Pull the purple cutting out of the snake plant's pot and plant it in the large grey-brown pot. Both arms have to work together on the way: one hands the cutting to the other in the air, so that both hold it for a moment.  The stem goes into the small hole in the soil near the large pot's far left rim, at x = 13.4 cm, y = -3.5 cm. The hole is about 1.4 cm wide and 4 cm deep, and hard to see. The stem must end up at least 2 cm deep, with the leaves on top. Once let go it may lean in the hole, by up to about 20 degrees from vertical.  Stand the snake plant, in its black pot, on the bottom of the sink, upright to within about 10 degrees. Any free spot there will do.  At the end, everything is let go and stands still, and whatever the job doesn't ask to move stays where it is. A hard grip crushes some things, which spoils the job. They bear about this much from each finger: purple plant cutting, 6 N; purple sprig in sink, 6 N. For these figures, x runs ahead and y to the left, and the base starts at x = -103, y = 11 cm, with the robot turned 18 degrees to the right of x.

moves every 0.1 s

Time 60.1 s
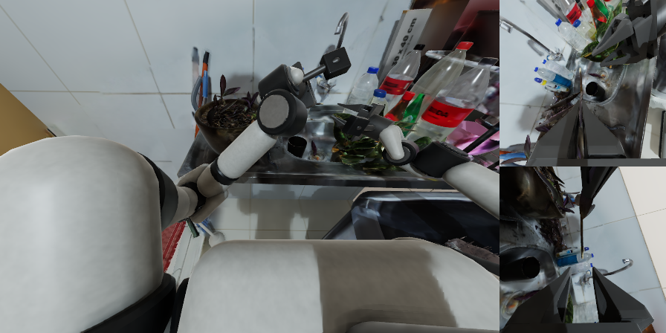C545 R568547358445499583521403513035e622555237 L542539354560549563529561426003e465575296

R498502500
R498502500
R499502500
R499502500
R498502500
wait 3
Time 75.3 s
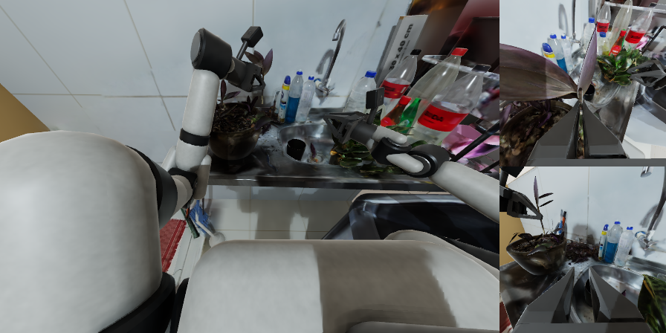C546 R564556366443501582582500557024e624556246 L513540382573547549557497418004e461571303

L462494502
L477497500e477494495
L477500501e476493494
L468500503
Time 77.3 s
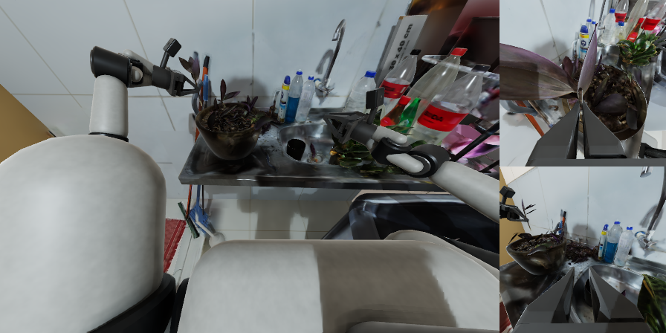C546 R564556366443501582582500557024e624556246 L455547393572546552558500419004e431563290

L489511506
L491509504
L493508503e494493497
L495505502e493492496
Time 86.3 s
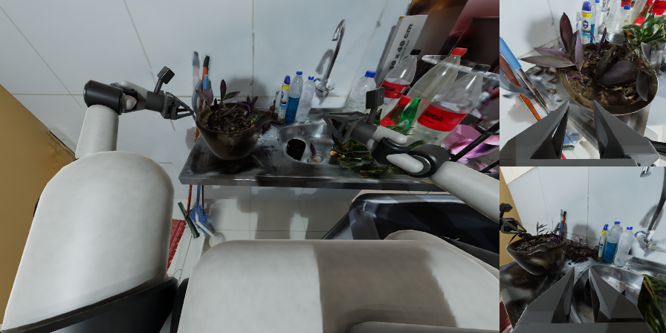C546 R564556366443501582582500557024e624556246 L446562386570549552560499420038e424569279

L502488495
L501487495
L501487495e493491497
L504489496e494491498
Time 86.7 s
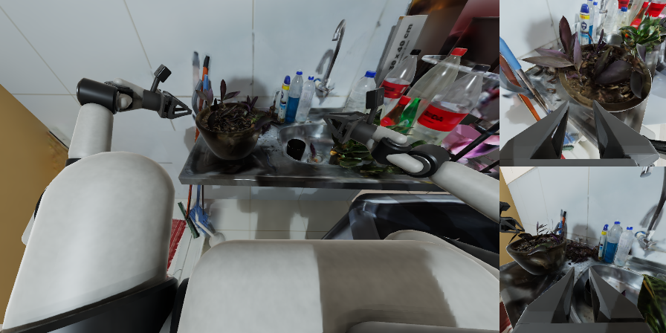C546 R564556366443501582582500557024e624556246 L445561384571549551559499420038e423568278

L503491498
L505492499
L505491499
L505491499
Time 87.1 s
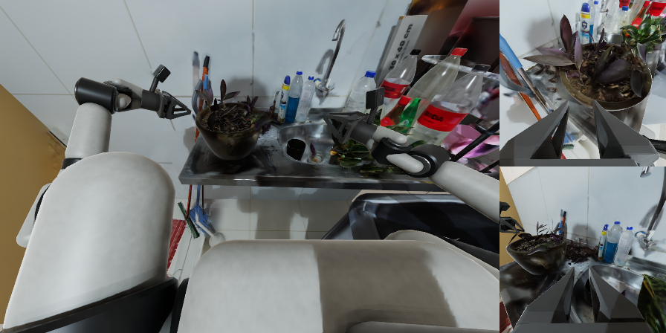C546 R564556366443501582582500557024e624556246 L445561384570549551560498420038e423568277

L506490499
L504492500
L502495500
L502495500
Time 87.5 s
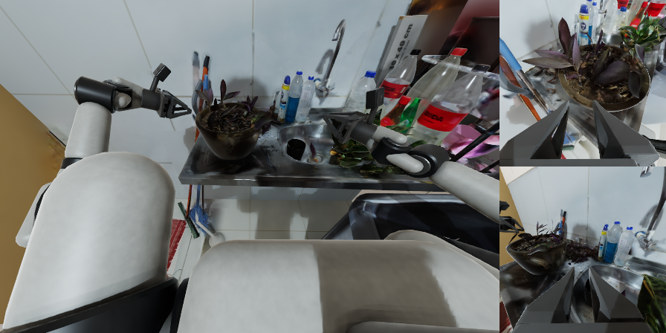C546 R564556366443501582582500557024e624556246 L446560384571549551559499419038e422568277

L502496500
L501497500
hold
hold
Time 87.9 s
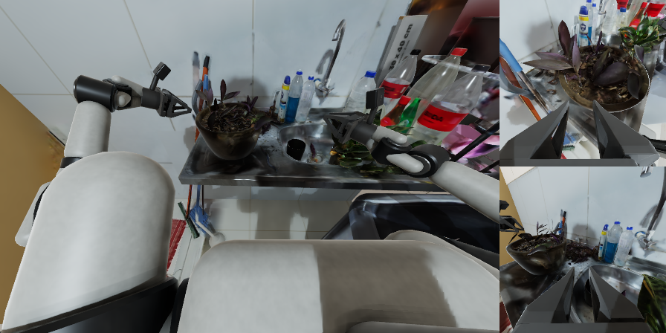C546 R564556366443501582582500557024e624556246 L446559384571549551559500419038e422567277

hold
hold
hold
hold
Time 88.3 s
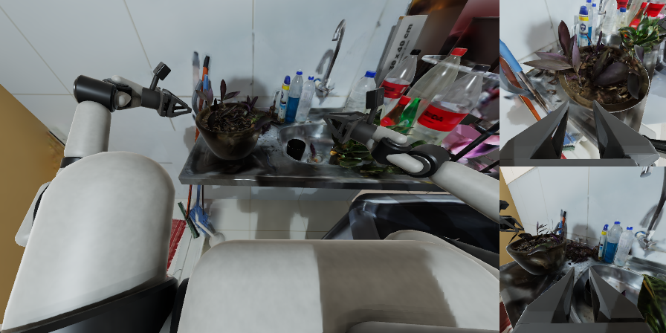C546 R564556366443501582582500557024e624556246 L446559384571549551559500419038e422567277

hold
hold
hold
hold
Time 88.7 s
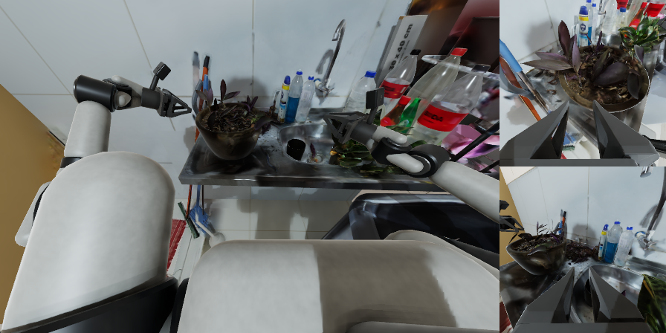C546 R564556366443501582582500557024e624556246 L446559384571549551559500419038e422567277

hold
hold
hold
hold
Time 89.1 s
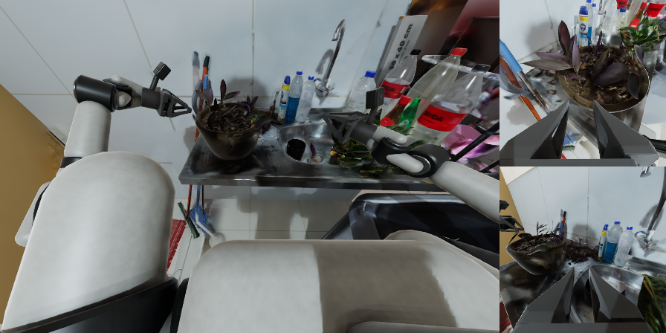C546 R564556366443501582582500557024e624556246 L446559384571549551559500419038e422567277

done
